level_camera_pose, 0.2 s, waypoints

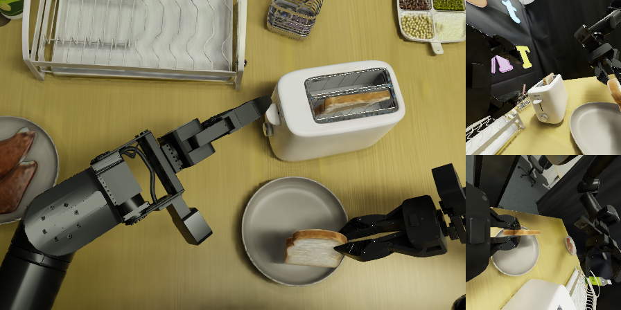R 240 795 73, -82 55 -15, 7 35 94, 12. L 87 680 277, 79 22 57, -37 92 15, 76. Camera 927, 7 96 27, 100 -7 0
R560699268418555485507535594012 L522670319579522557463592515076

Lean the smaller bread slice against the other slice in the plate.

R560699268418555485506535594010 L525670320582526552456585527071
